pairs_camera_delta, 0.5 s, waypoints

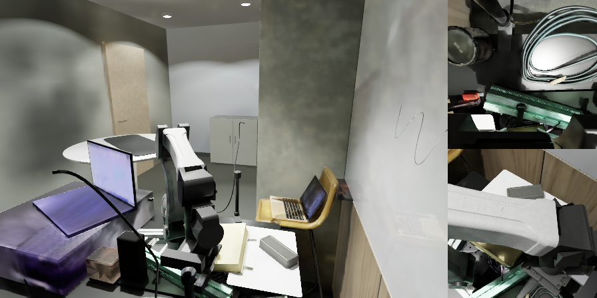R -54 308 679, -1 97 25, -97 -8 25, 45. Camera 585, 0 -97 -25

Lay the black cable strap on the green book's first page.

position x=+0 y=+55 z=+11 rotation rx=+0.6 ry=+5.6 rz=+1.1 grip=-1
